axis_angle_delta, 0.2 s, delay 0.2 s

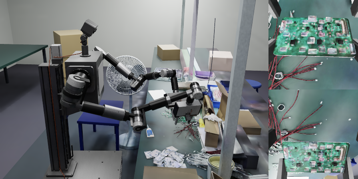R 670 -141 123, -11 35 -93, -96 -26 2, 82. L 658 -94 130, 13 -46 -88, -96 -26 0, 72. Base. Camera 385 -1633 883, -1 94 -34, 100 1 0

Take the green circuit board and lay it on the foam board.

right position: -0.1 -4.0 6.6; rotation: -0.24 0.17 0.96 9.3; gripper: 6.7
left position: -0.3 3.7 8.3; rotation: -0.94 -0.24 -0.23 8.9; gripper: 5.9
base: 0.0 0.0 0.0
